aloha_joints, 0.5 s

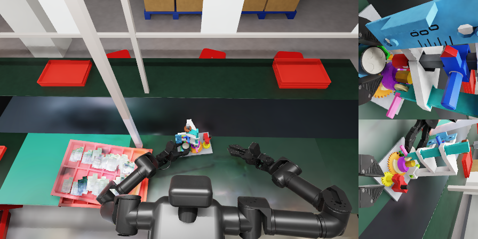R joints -39 -102 71 -124 -68 -6 18, 421 -263 182, 54 65 -53, 77 -64 0, 15. L joints -16 40 -39 -114 38 34 2, 487 12 64, 63 -59 -50, -69 -73 -1, 53. Camera -89 12 1319, 53 3 -85, 3 -100 -2
[-0.279, 0.692, -0.680, -1.981, 0.662, 0.593, 0.033, 0.50, -0.682, -1.775, 1.242, -2.166, -1.182, -0.100, 0.319, 0.14]

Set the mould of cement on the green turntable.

[-0.306, 0.680, -0.682, -1.946, 0.655, 0.593, 0.013, 0.11, -0.682, -1.775, 1.242, -2.166, -1.182, -0.100, 0.319, 0.15]
